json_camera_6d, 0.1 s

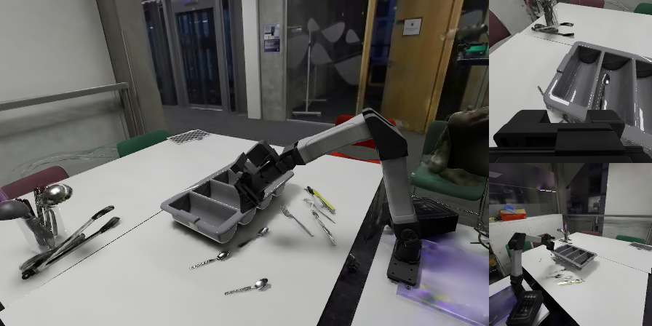R 1 153 884, -67 58 46, 25 -40 88, 20. Camera 646, -5 -91 -41
{"arm": {"position": [0.001, 0.153, 0.884], "rotation": [-0.693, -0.710, -0.126, 0.253, -0.404, 0.879], "gripper": 0.020}}

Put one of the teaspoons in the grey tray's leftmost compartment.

{"arm": {"position": [0.008, 0.171, 0.853], "rotation": [-0.695, -0.690, -0.203, 0.146, -0.412, 0.900], "gripper": 0.021}}
